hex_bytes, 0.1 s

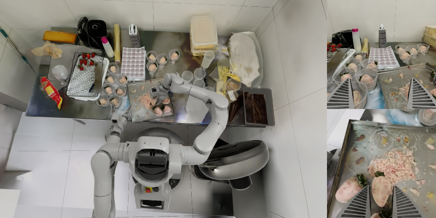R -45 1271 469, -33 94 -10, -30 0 95, 48. L -276 1157 395, 4 37 93, 100 2 -5, 119. Camera 1334, 1 95 30, 100 -2 0

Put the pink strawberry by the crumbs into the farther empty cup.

7F77E587880A7FC80397E80080080080080080001B
